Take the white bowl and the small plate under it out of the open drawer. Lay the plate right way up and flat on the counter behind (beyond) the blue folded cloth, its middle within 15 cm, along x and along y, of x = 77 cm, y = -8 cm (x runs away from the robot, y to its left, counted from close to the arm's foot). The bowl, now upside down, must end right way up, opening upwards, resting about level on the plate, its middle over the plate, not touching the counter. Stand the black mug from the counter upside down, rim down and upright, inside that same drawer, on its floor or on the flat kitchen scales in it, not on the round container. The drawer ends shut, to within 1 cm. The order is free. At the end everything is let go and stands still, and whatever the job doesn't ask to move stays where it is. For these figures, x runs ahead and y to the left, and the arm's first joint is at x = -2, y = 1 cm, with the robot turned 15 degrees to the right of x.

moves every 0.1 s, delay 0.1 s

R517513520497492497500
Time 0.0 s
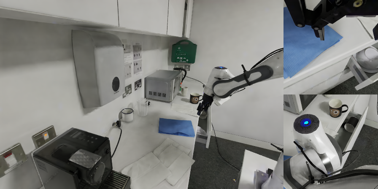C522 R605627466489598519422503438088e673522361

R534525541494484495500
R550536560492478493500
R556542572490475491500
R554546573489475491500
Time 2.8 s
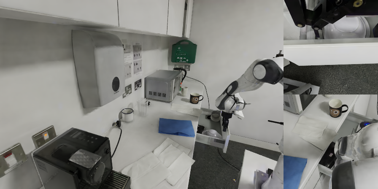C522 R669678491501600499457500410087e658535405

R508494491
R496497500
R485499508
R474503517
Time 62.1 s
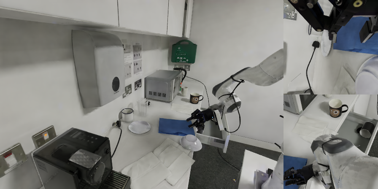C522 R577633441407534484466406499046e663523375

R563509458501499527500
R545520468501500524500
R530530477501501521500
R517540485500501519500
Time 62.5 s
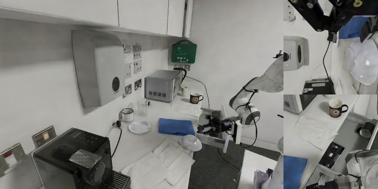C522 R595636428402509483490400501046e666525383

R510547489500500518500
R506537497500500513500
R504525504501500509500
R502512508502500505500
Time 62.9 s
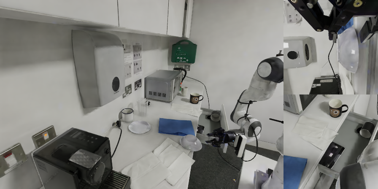C522 R598647422402495483504400504046e661534404

R501500510504501504500
R500494509504501503500
R500493508504501503500
R500495506503501502500
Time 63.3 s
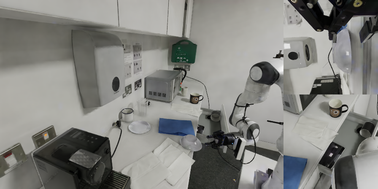C522 R598650423402492483507400504046e659538410

R500496503
R500498500
hold
hold
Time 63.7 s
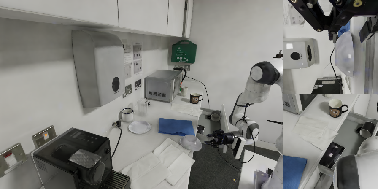C522 R599649424402491483509400502046e660538410

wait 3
R491499498
R482498496
R473498495
R467499496
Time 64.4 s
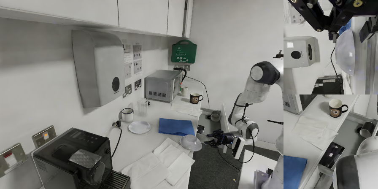C522 R597648423402490482510400502046e659538410

R465501495
R465502495500501497500
R474500497500501496500
R483497499500501496500
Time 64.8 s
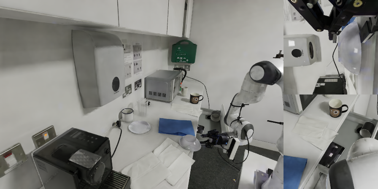C522 R588647421402488482512401502046e656538409

R491494502499502496500
R495492504499503497500
R494482503498503497500
R492473502498502496500
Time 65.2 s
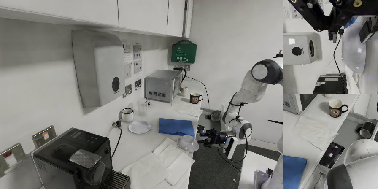C522 R585644421402489481512401500046e656535405

R486464501498502496491
R480457499499502496491
R472456497499502496482
R467458494499502496489
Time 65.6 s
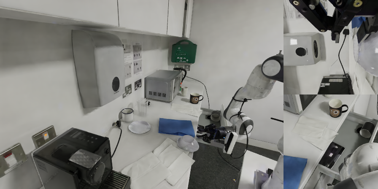C522 R582635421402488481512401500037e659530395

R466468493498502496478
R468477493498502497487
R475489496497502497474
R481499498497503497483
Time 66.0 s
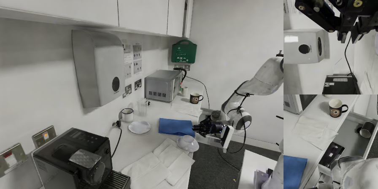C522 R573624419402490481511401499015e661525382

R487502501497503497486
R489501502497503498493
R488485502497502498500
R486470502497502498500
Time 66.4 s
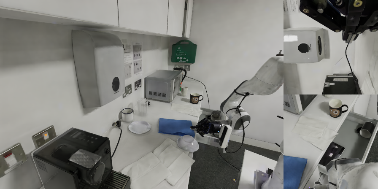C522 R570623418402490481510401499000e661524379

R488472502497502498500
R491478501498502498500
R494489501498502498500
R496497501497503498500
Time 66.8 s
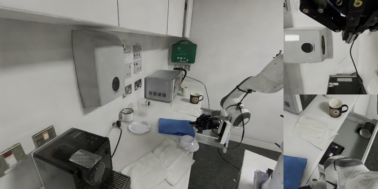C522 R568616418402490480510401499000e663523373

R496502501497503498500
R496503502497503498500
R496501501497502498500
R497499501
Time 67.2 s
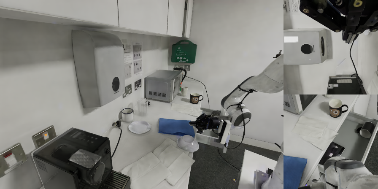C522 R567616418402491483509400501000e664523370

R498498501
hold
hold
hold
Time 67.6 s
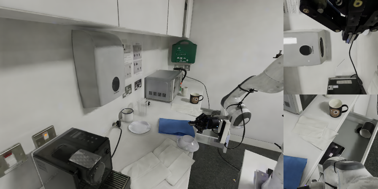C522 R567616419402492483508400502000e664522369

hold
hold
R520510499501500501527
R539519498501500501527
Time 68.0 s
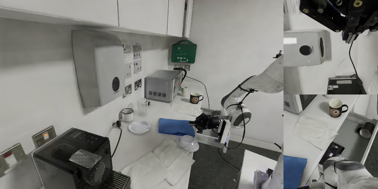C522 R567616418402492483508400502001e665522370

R555528497501500501540
R564531498501500502540
R559537498501500503538
R551543499501499504529
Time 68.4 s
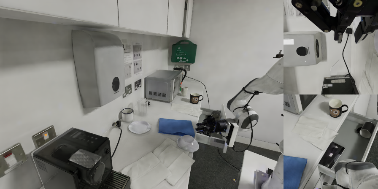C522 R580623418401495484505400502033e666523373

R538550499500498504521
R530556500500498504512
R520557502500498504500
R513556504500497505500
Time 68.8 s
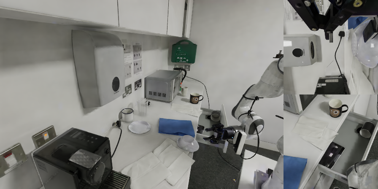C522 R591636417401495485505400502058e664526387

R509540504500497505500
R507526504500497505500
R506512503501498504500
R506504502502498504500
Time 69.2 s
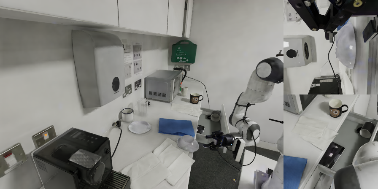C522 R592648417401495485505400503058e659534403

R505499501502498504500
R505497500502498504500
R505499500501498503500
R505501500
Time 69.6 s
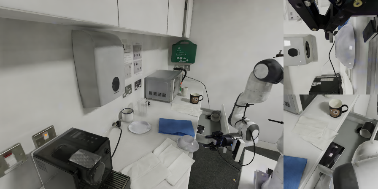C522 R593648418402493483507400502058e658535406

R504502500
R502502500
hold
hold
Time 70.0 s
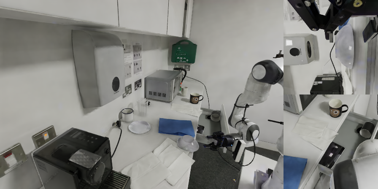C522 R594648418402491483508400502058e658537408

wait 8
R493499499
R486499497
R480499496
R475499497
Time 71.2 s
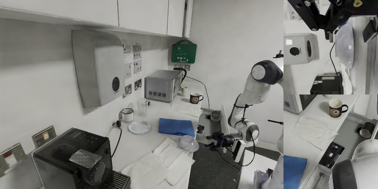C522 R593648417402491482509400502058e658537408

R473500497
R473501497
R474502497
R474503498
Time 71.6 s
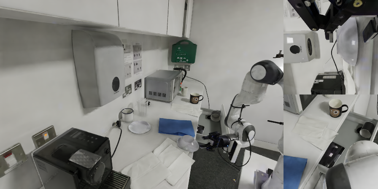C522 R586647416402490481510401501058e655537407

R481504499500502498500
R487504500500502497500
R493502502500502497500
R496500503500502497500
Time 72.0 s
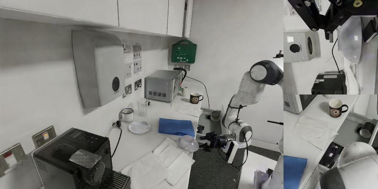C522 R582647414402489481511401501058e653537406

R496497503500502497500
R496495503499502497500
R497494502499502496500
R497494501498502496500
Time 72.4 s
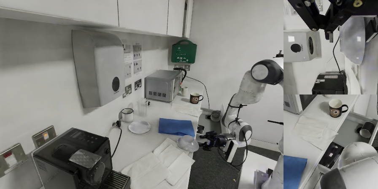C522 R582645415403489481512401500058e653536405

R497495500498502497500
R497497500498503497500
R501499500498503497500
R504501501498503497500
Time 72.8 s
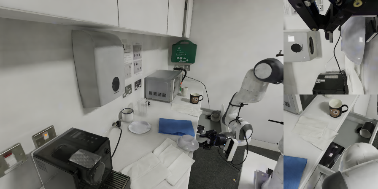C522 R582644415402489481511401500058e654534403

R508501502498502497500
R511501503498502497500
R514501504499502497500
R515501504499502498500
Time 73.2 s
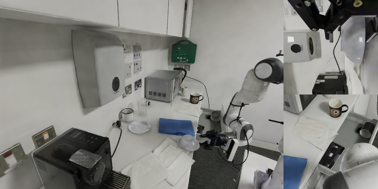C522 R583644415402490481510401501058e655534402

R512500502499502498500
R508500501
R505504499
R504507499
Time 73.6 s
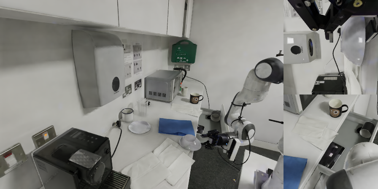C522 R585644416402490482510400501058e656534403

R504511499
R504516499
R503515499
R503513500
R501510505
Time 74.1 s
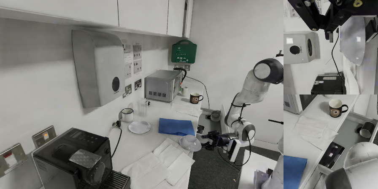C522 R586646416402491483509400501058e655535404

R500508509
R498507512
R498507514
R497507515
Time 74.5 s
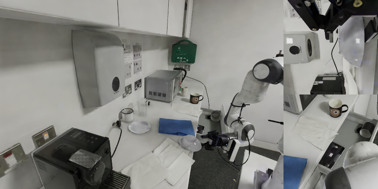C522 R585646417402491482509400500058e655535405

R497507515
R497508512497501499500
R498508509497501499500
R499508506497501499500
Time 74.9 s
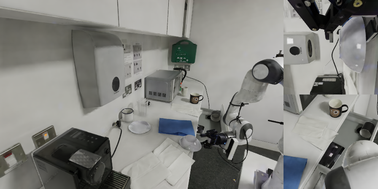C522 R585646420402491482510400499058e655536405

R499508505497501499500
R499507504497501499500
R499507504497501499500
R499506504
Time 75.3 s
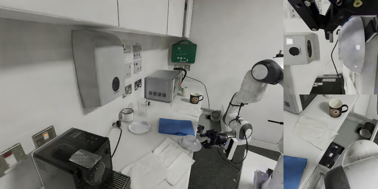C522 R585647420402491482509400500058e655536406

R499505503
R498503502
R498501501
hold
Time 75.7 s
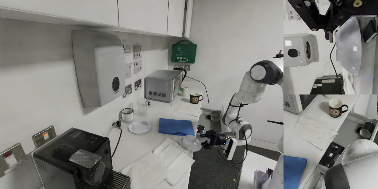C522 R585648421402491483509400502058e655537407

hold
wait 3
R498500500
R496499499
R496496499501500499494
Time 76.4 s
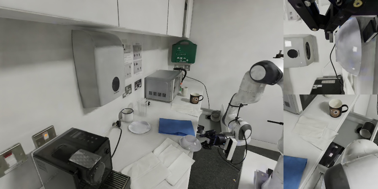C522 R584648421402491483509400502058e654537407

R497493499501500499494
R498489499501500499492
R499485498
R498478497500500500495
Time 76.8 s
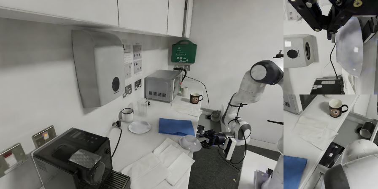C522 R583647422402491484509400502050e655537406

R497472495
R494466494500500500494
R492460492
R487457491501499499491
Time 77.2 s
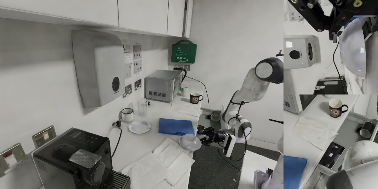C522 R582642423402491484509400502044e656533401

R483455489501499499494
R478457487501499499487
R475460485501500500492
R475467485501500500482
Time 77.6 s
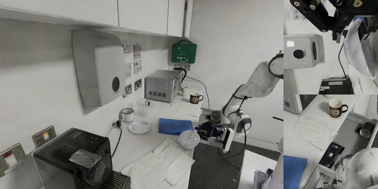C522 R577632423402491483509400502031e659528390

R476474485501500500488
R481485487501500500475
R485492489500500500484
R491497491500500500485
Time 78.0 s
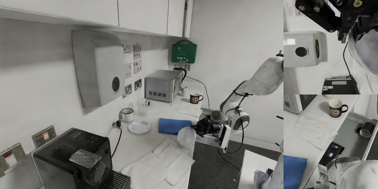C522 R570625420402491483509400502011e660525381

R496498493500500500493
R497496494500500500494
R497495494500500500494
R496489494
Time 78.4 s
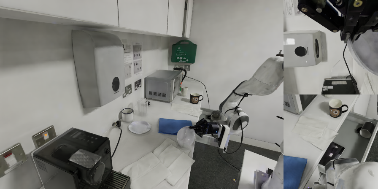C522 R568625420402491484508400502006e659525380

R494483493
R493473493
R492464492
R494467492
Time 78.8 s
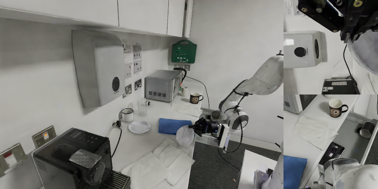C522 R567623420402492484507400502006e660524378

R497474491
R500483491
R501489491
R501492492
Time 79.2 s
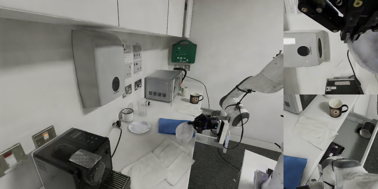C522 R566618420402493484507400502006e663523372

R500493493
R499493494
R500493496
R500495498
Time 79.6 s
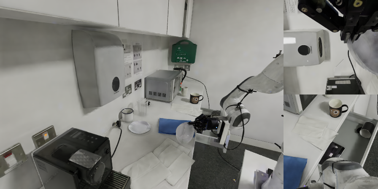C522 R565617418402492484508400502006e664523370

R501497500
R501499502
R501500502
R501501502
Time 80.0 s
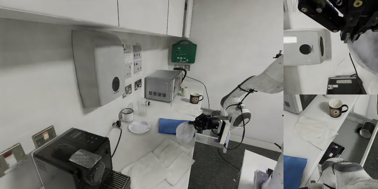C522 R565616417402492484508400501006e664522369

hold
hold
hold
hold
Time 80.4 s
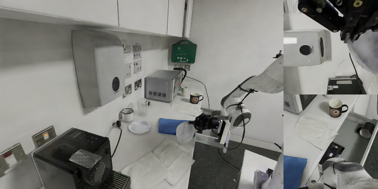C522 R566616418402492484508400502006e664522369

R491499505511493500494
R483497510521488499494
R475496516531483499494
R469499522535481498494
R467504524538480497494
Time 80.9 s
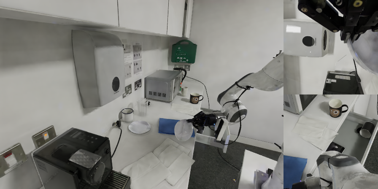C522 R563613419404495473509402485006e663523371

R465508524538479497494
R464511523539479497494
R464512523539479498494
R464514524539479498494
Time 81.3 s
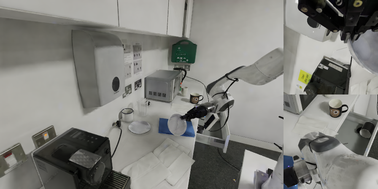C522 R555611425410510457513412454006e659524377

R464514524539479498494
R464515525539479498494
R464515525540478499494
R464516526540478499494
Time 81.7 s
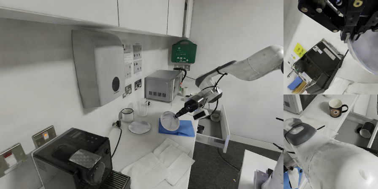C522 R546613430420530448522434428006e654526382

R464517527539478499494
R464518528539478499494
R464519528539478500494
R464520528539478500494
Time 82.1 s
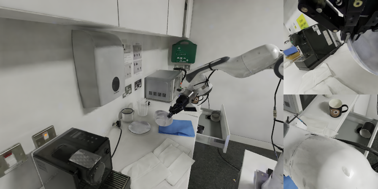C522 R538615435432551448537462415006e649528385

R464521528539478500494
R464521529539478500494
R463522529538478500494
R463522529538477500494
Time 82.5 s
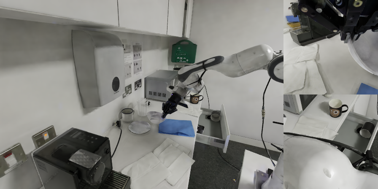C522 R530619441442570458553493415006e644530387

R463523529538477500494
R463525530538477500494
R462525529538477500494
R462526529538477499494
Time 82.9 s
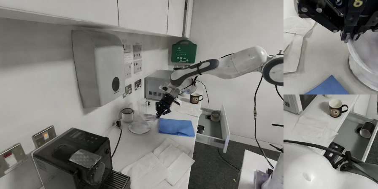C522 R522624448450583476568520430006e638532388

R462527528538477499494
R462528527537477499494
R464529527536477499494
R471533522527482500494
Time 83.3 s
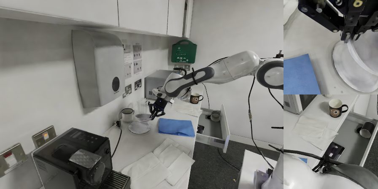C522 R513631454455589498580540455006e632536388

R479536518519487500494
R486528514512491500494
R491519512508494500494
R493509510506495500494
